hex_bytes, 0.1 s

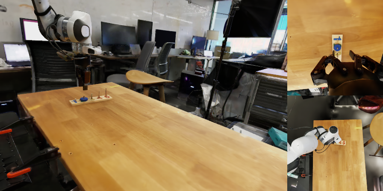R -290 256 828, -1 100 0, -61 -1 79, 64. Camera 334, 2 32 95, 100 -8 0

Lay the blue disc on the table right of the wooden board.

7FE805829800800800464
